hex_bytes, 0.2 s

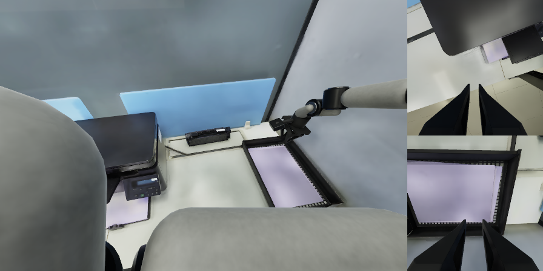R 358 468 429, -10 100 1, -17 -2 99, 27. L -510 304 125, 3 97 25, 99 1 -15, 14. Base. Camera 637, 0 72 69, 100 0 0

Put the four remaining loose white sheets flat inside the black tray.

84F70F64F820842814ABE800800800800800800D7E8008007FD
